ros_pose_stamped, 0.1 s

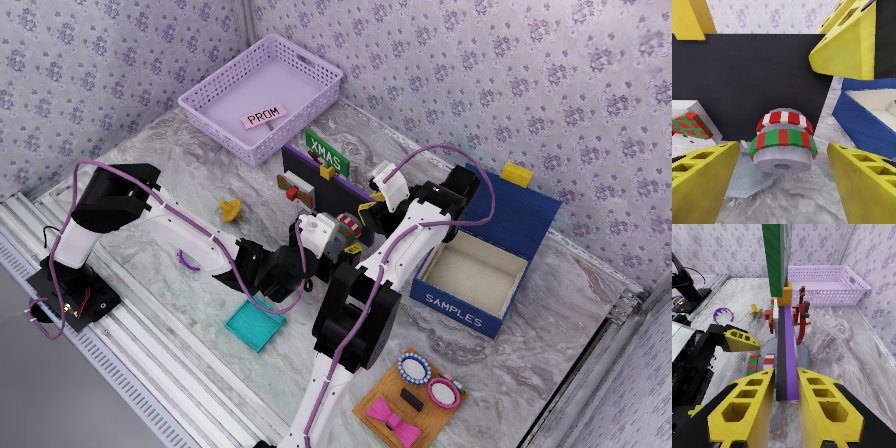R 449 -91 177, -1 88 -48, 100 1 1, 19. L 391 -63 107, 97 5 -25, 6 -100 1, 84. Camera -68 -481 1057, 42 38 -82, 67 -74 -1
right_pose: {position: {x: 0.4493, y: -0.0907, z: 0.1774}, orientation: {x: -0.603, y: -0.613, z: -0.361, w: 0.362}}
right_gripper: {position: 0.0191}
left_pose: {position: {x: 0.3910, y: -0.0626, z: 0.1071}, orientation: {x: -0.791, y: -0.028, z: -0.611, w: 0.012}}
left_gripper: {position: 0.0843}

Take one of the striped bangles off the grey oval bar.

right_pose: {position: {x: 0.4495, y: -0.0909, z: 0.1773}, orientation: {x: -0.602, y: -0.613, z: -0.362, w: 0.362}}
right_gripper: {position: 0.0186}
left_pose: {position: {x: 0.3910, y: -0.0628, z: 0.1067}, orientation: {x: -0.791, y: -0.028, z: -0.611, w: 0.012}}
left_gripper: {position: 0.0797}
